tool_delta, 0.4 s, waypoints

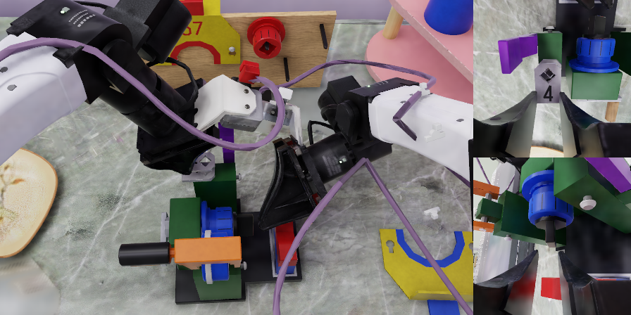R 35 596 257, -90 26 -34, -4 74 67, 24. L -70 521 310, 50 87 2, 3 1 -100, 27. Camera 706, -1 86 51, 100 1 0

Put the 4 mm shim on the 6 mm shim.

R500500500500500500501 L495502508499500499489
